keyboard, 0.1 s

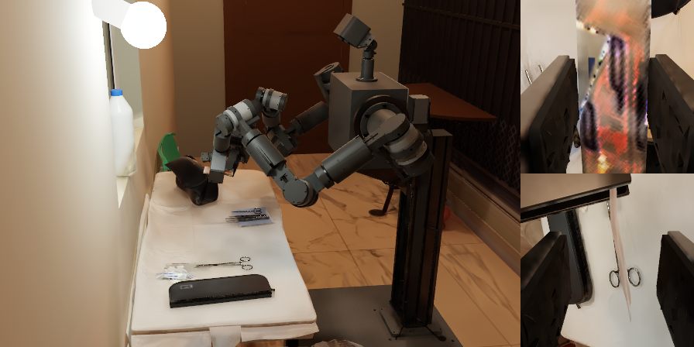R -96 618 1728, -32 64 -70, 10 76 64, 30. L -135 615 1721, -13 69 72, 11 -71 70, 24. Camera 833, 0 34 94, 100 0 0

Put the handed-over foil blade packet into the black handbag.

R> w1 x30 L> x3
